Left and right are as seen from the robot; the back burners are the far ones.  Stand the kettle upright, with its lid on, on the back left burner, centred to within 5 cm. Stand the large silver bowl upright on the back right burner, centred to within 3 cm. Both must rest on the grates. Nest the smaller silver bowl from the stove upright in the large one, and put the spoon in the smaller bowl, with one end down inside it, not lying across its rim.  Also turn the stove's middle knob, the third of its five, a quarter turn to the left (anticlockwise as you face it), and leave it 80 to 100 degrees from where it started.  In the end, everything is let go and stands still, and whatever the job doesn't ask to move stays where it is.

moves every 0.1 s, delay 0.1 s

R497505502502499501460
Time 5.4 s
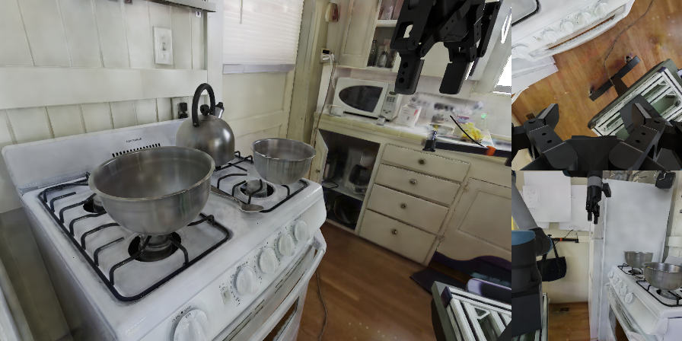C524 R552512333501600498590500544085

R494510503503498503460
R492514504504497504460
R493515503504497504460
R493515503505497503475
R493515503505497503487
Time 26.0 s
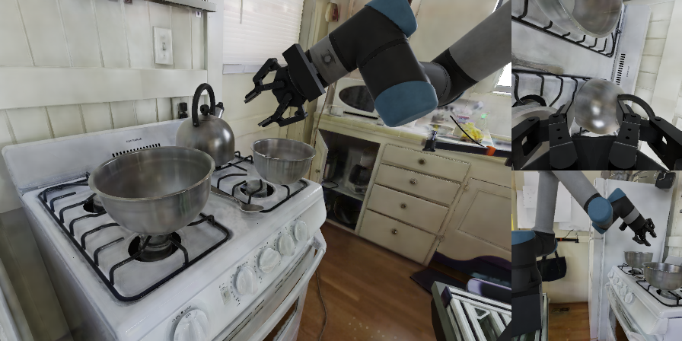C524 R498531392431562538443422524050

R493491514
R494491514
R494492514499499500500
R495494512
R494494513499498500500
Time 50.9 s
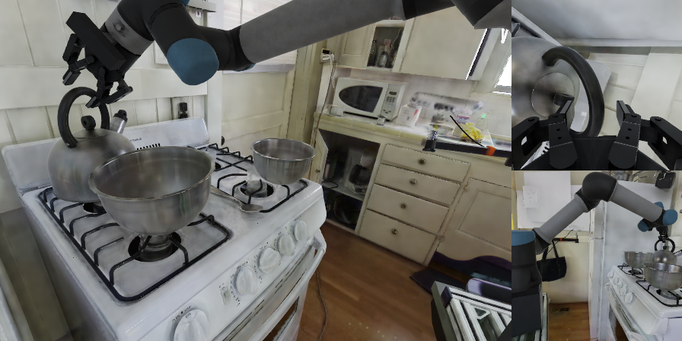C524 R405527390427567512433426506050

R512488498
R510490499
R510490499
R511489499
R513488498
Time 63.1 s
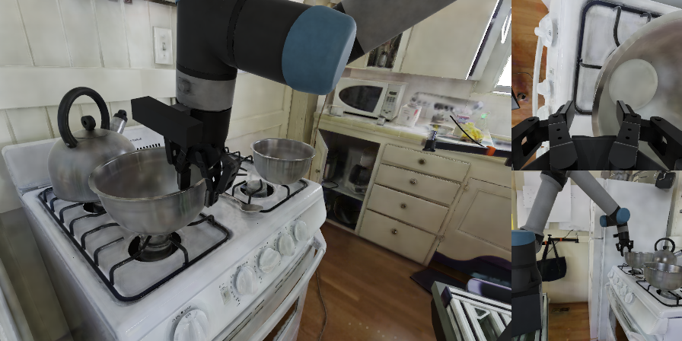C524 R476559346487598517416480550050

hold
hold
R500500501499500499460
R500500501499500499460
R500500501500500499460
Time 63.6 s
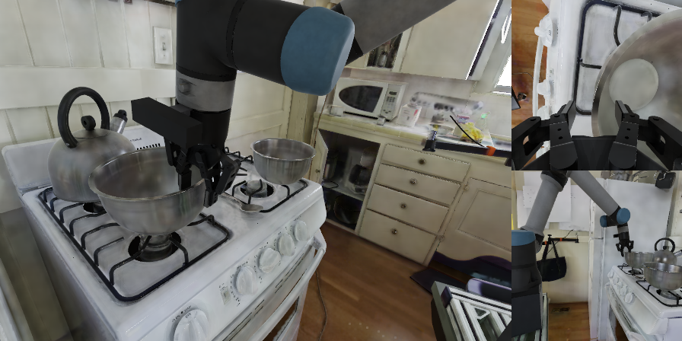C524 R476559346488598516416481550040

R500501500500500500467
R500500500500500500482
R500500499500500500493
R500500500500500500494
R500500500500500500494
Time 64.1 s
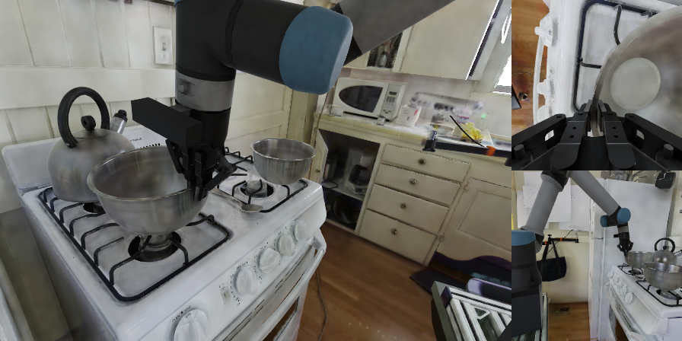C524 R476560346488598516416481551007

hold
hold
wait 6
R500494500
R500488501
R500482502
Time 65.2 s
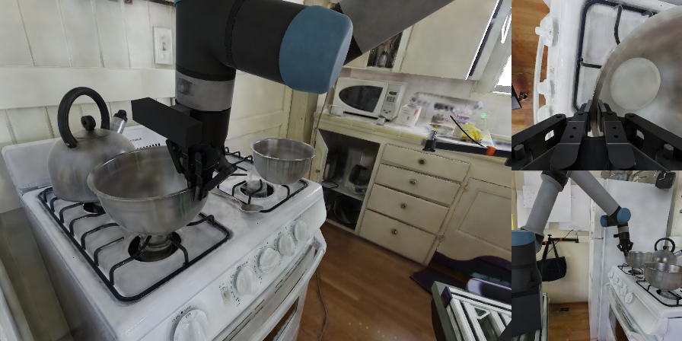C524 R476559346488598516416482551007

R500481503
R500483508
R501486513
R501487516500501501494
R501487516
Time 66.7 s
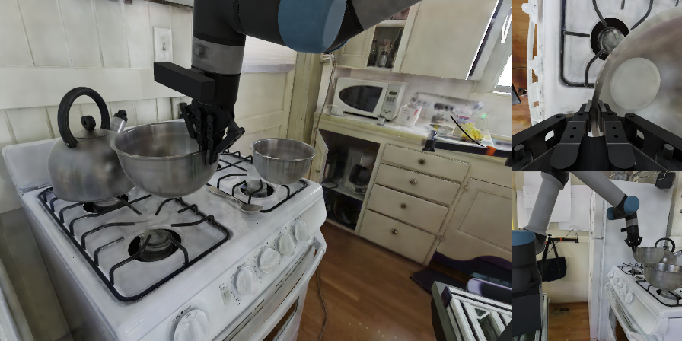C524 R478550362488598516418481554006

R501498516500501501494
R501499517
R501499518500502501494
R501499518
R501499518500502500494
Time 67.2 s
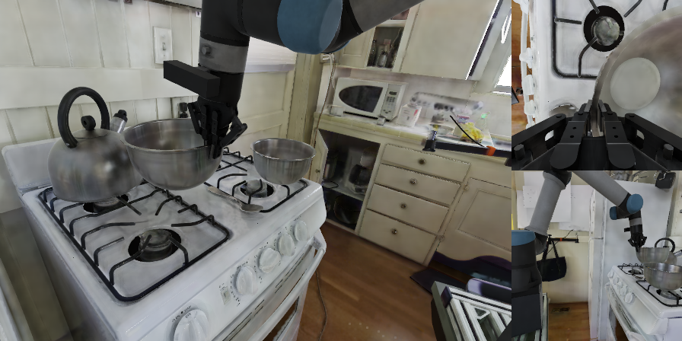C524 R479549369487598516419481556006

R502499519
R501499518500502500494
R501500516
R501500515
R501500516500501501494
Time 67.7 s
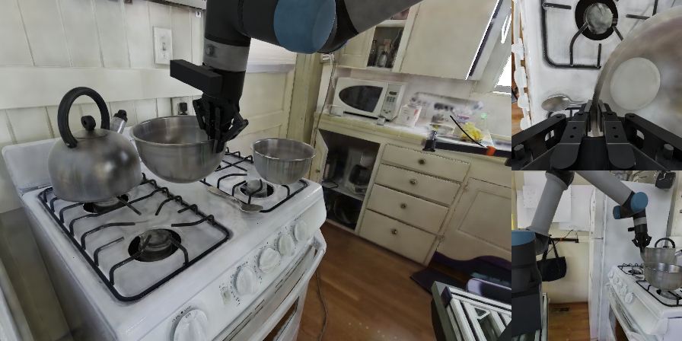C524 R479549376488598516420481557006

R501499518
R501500518500502501494
R501499519
R500500518499502501494
R500499519
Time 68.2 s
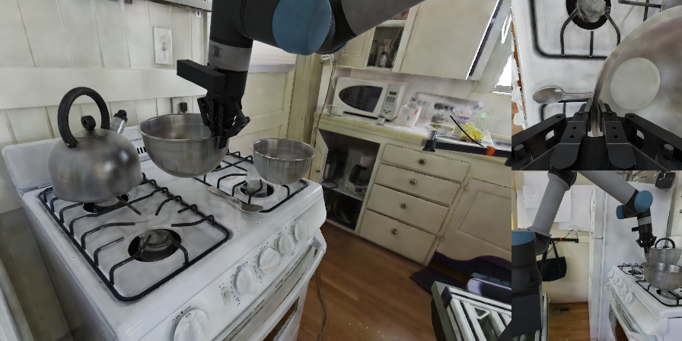C524 R480549383487598516422480559006

R500500515
R501500516500501500494
R500501516
R500501518500502500494
R500500518
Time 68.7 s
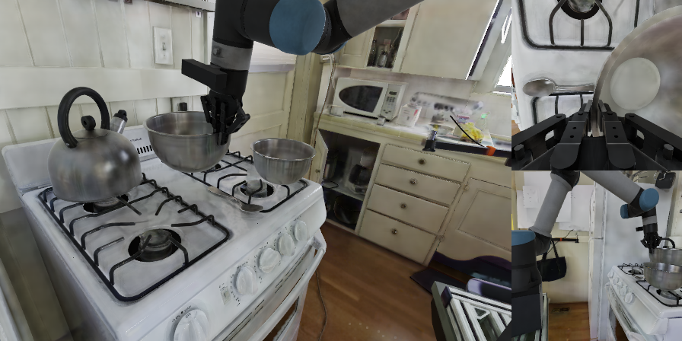C524 R480549390487598516423480560006

R501500518500502501494
R501500519
R500501518
R499500516500501500494
R500500515
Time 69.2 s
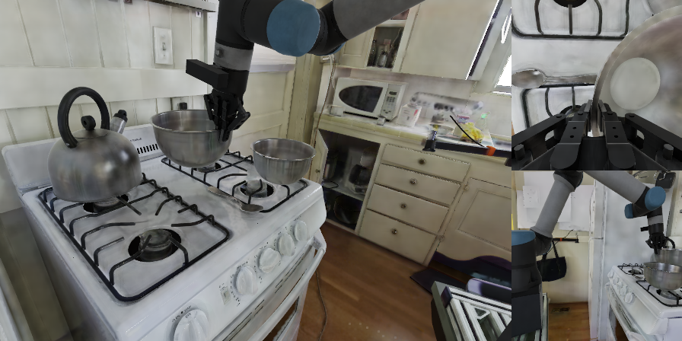C524 R480550398487598516424479562006

R500500516500502500494
R500501518
R499501519500502501494
R499501519
R499501519499502501494
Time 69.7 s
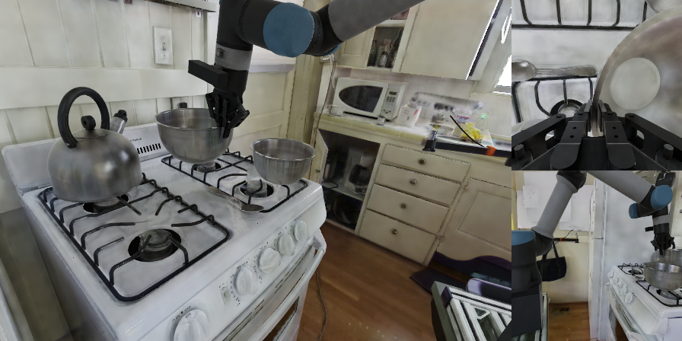C524 R480550405487598517426479564006

R499501518
R500501515
R500501515500501500494
R499501516
R499501519500502500494
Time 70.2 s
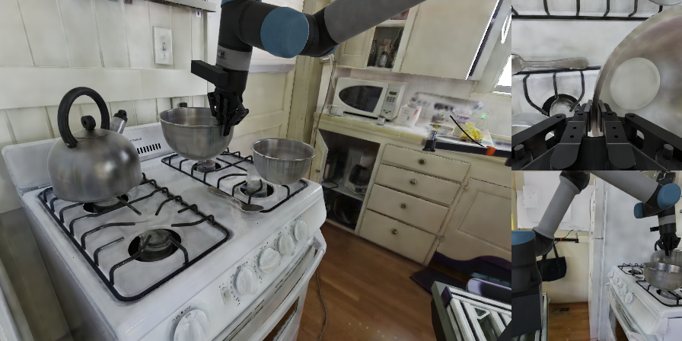C524 R479550411487598516427479565006

R499501519
R499502518500502501494
R499502518
R499502518500502501494
R499500516
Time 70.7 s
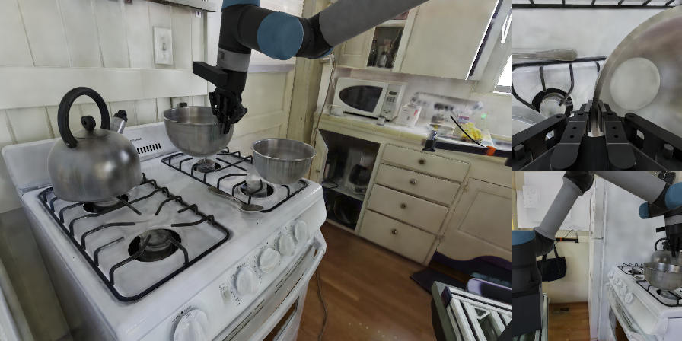C524 R478551419486598516428479567006

R499501516
R499501516500501500494
R499502517
R499501515499502500494
R500501514
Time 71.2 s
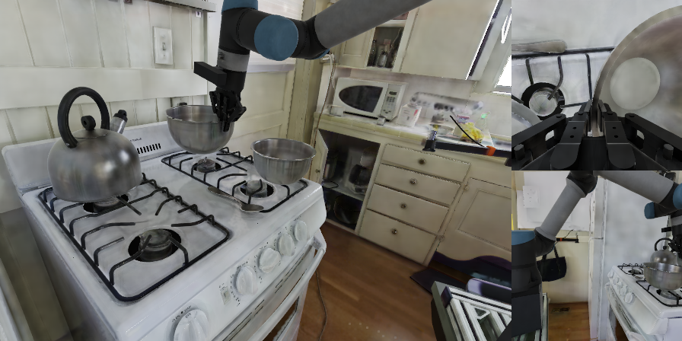C524 R478552425487598517430479568006

R500501513
R500501512
R499501511500501501494
R500501510
R500501509
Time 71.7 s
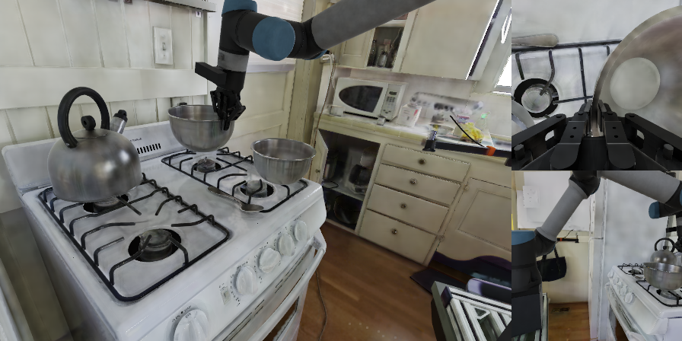C524 R477552430487598516431479569006

R500500507
R500500506
R500500506
R500501507500501500494
R500501507
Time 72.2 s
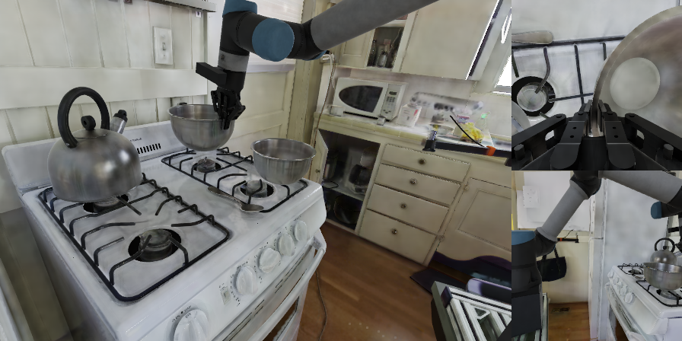C524 R477552433486598516431479569006

R500501506
R500500506
R500500506
R501500505
R501501505
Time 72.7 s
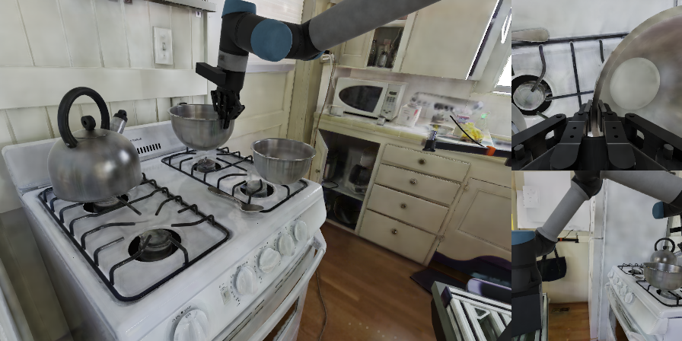C524 R477552434486598516432479570006

R501501504
R500501505
R500500504500501501494
R500500505
R501500504
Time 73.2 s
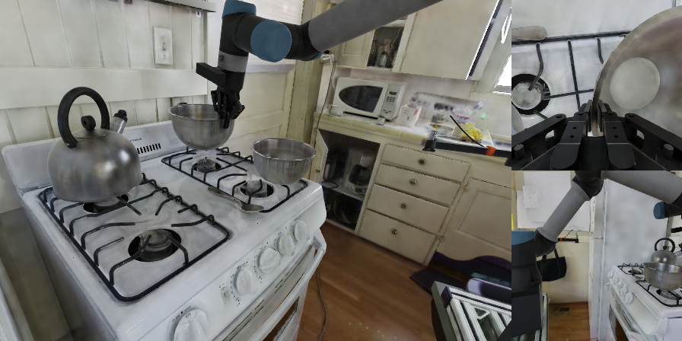C524 R477553436486598516432478570006

R501500505
R501500505
R500500505
R500500503
R500500502
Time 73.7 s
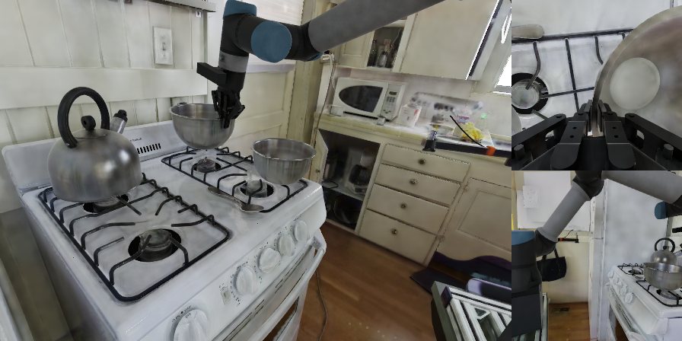C524 R477552437486598517432478570006

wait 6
R500504501500501499494
R500506501
R500508500501502499494
R500507499
R500507499
R499506499501501499494
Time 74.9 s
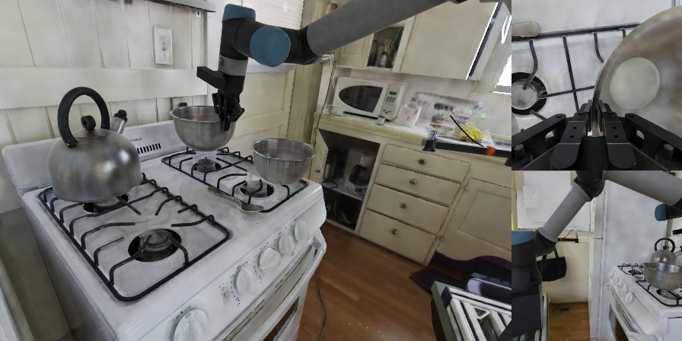C524 R477555438487598518434478571006

R499506499
R499505499
R500504499
R500504498
R499505498
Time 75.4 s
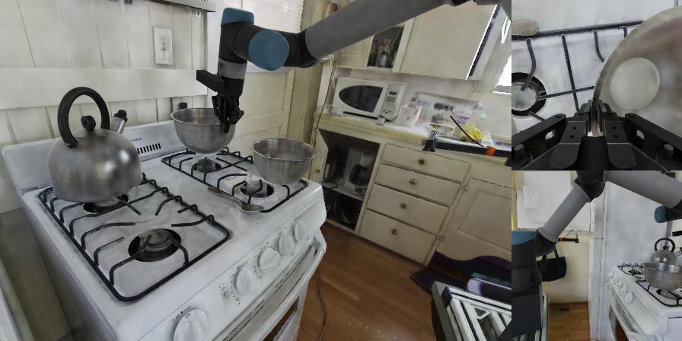C524 R477557438488598518434478572006

R499504499
R499504499500501500494
R499503499
R499504499
R499503499
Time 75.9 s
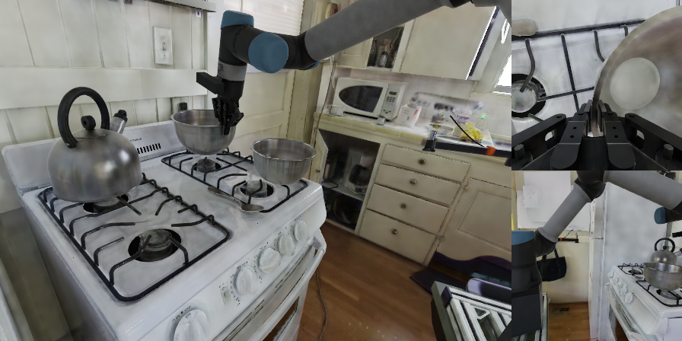C524 R477558438488598518435478573006

R499504498
R500504498
R500504498
R499504499
R499504499
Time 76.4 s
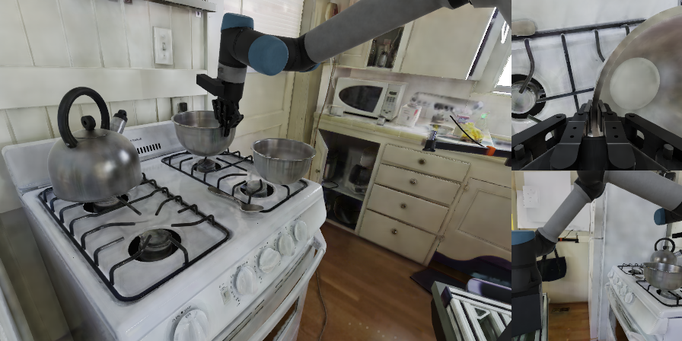C524 R477559438488598518435478573006

R499504499
R500502498
R500502499
R500502498
R499501498
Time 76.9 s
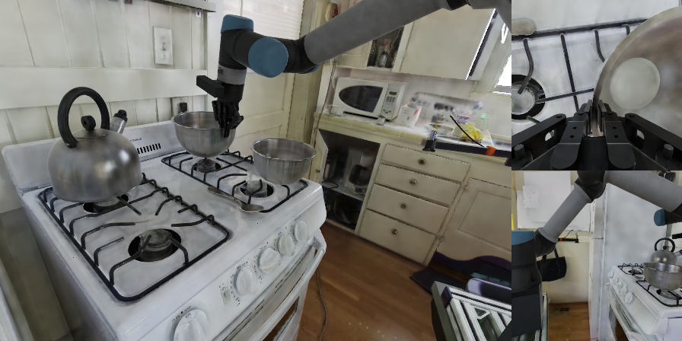C524 R477560438488598519435478573006

R500501498
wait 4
R500501499500500499530
R500501499500500500530
R500501499500500500529
R499500500500500500517
R500498501501500500505
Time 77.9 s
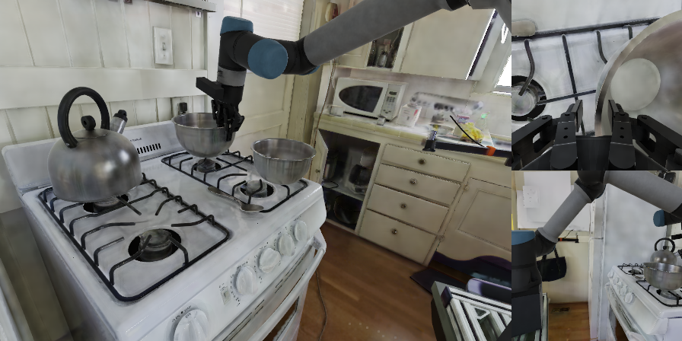C524 R477561437488598518435478572034

hold
hold
R499498501
R499498501
hold
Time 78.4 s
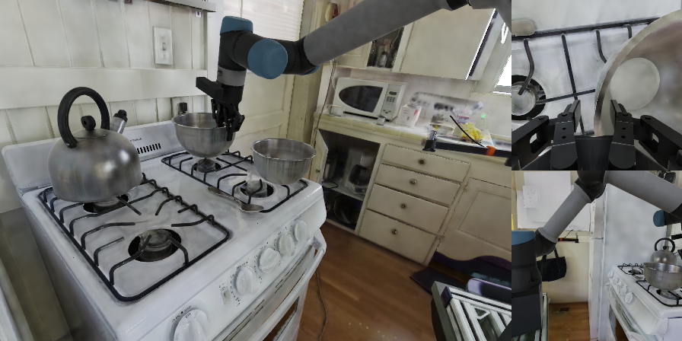C524 R477561438488597519435478572036

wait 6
R501494499
R502488497
R502483497
R502483496
R501487497
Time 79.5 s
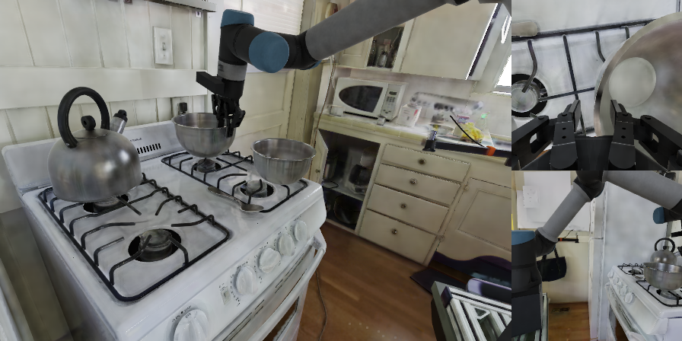C524 R477557437488597519435478572036

R503487496
R504486496
R505483495
R506484495
R506484494
